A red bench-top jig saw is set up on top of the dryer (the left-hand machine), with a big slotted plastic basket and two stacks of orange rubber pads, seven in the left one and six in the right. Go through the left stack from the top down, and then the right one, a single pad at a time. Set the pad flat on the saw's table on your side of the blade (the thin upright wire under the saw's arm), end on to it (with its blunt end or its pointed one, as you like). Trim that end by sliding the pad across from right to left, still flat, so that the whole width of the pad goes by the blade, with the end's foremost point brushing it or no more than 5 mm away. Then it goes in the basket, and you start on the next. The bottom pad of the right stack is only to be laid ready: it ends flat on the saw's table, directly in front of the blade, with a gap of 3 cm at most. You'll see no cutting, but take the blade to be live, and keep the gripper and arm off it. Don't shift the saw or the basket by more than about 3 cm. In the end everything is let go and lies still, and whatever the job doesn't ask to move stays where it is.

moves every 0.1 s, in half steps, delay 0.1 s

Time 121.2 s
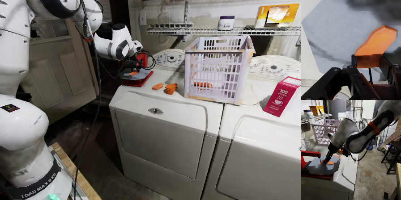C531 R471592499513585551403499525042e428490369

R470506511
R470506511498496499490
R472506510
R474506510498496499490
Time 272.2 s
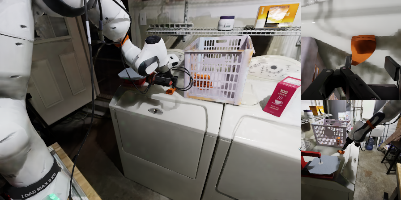C531 R526602455527586544414501550059e445488356

R516502506
R514504504
R507504504
R503504503
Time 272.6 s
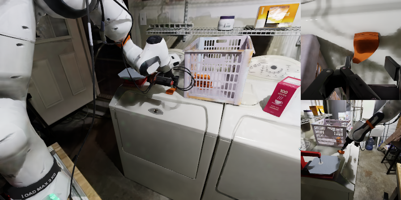C531 R528602455527585545414500551059e446489356

hold
hold
R496498499
R497498497
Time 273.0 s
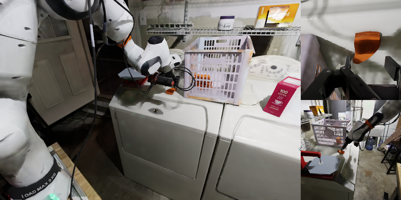C531 R528602456526585545414500550059e447490356

R497498497
R497498497
R497498497
R497498497
R497498497
R497514497
R497528497
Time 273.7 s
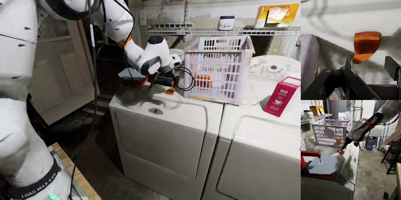C531 R528603456526586545414500551059e447490356

R497544497
R499554498
R502544499
R507528502
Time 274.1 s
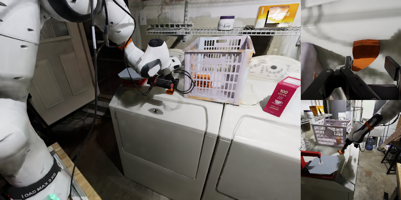C531 R527606455525586544414499551059e448491357

R507514504503500495500
R507504504505500495500
R508500506505500495500
R507502504503500495500
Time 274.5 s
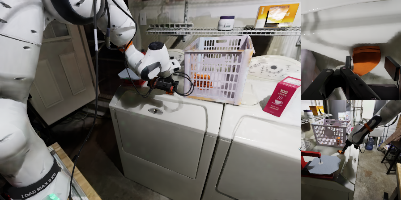C531 R527609455525586544414498551059e449492358

R506504500
R504506501
R502504499
hold
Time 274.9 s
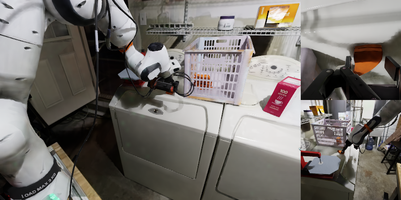C531 R528610456526586545414499552059e450493358

hold
hold
hold
hold
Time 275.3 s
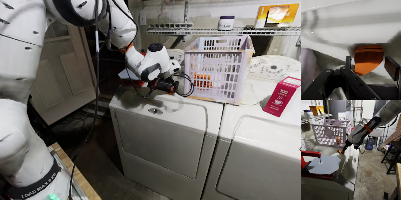C531 R528610456526586545414500551059e450493358

hold
hold
hold
hold
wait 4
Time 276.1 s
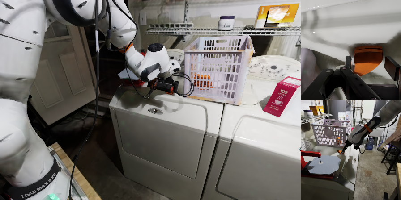C531 R528610456526586545414500551059e450493358

hold
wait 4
R500498500500500500460
R500498500500500500460
R500500500500500500460
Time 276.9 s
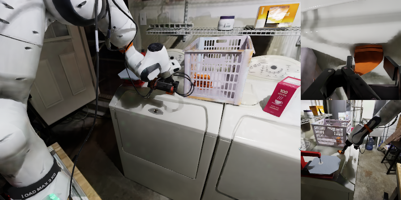C531 R528610456526586545414500551051e450493358

R500500500500500500460
R500500500500500500460
R500500500500500500460
R500500500500500500460
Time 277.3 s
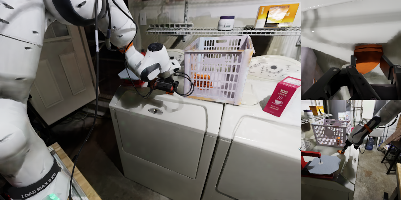C531 R528610456526585545414500551045e450493358

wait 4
R500488500
R500476500
R498440501
R498410499
R489372499
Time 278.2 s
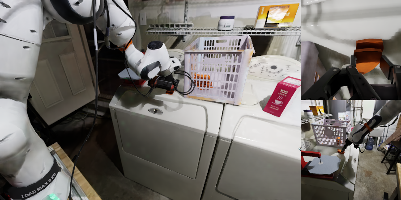C531 R528606456527585545414501551045e448491357

R484346501
R441370525499496504490
R404406548497494503490
R370458570497490503490
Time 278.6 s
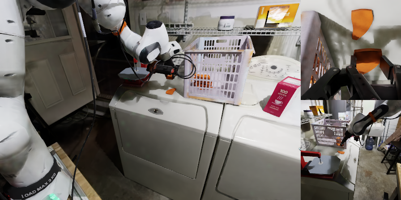C531 R526585459526584547413500549045e440484352

R354498579495490504490
R353518582495490504490
R358522578494490502490
R365518580496490499490
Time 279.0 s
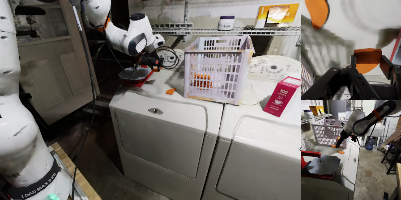C531 R503580473522585549409499542045e433481353

R367516582498490499490
R388532574498494499490
R409550566498496499490
R449558548
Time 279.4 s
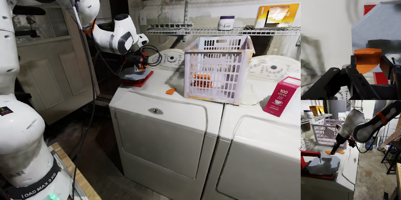C531 R483581484518585549407499536045e428482356

R481560535
R505546524
R516530518
R515518516
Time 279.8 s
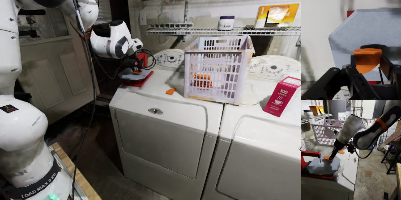C531 R475588488517586548406500534045e427484361

R511510516
R508510514
R506510515
R506512513
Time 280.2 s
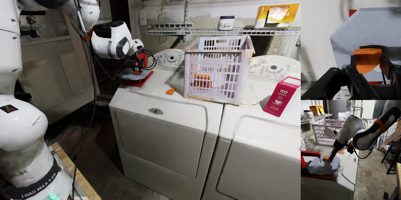C531 R476588489518586548406500535045e427485362

R505510509
R505506505
R505502503
R502498499
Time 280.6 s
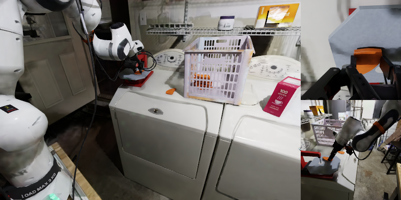C531 R477590490519585548407500536045e428486363

R501496498
R499496496
R499498496
R499498496
R499498496
R499498496
R499498496
R497498497
R497498497
R497498497
R493500490
R491502482
R489502482
R489502482
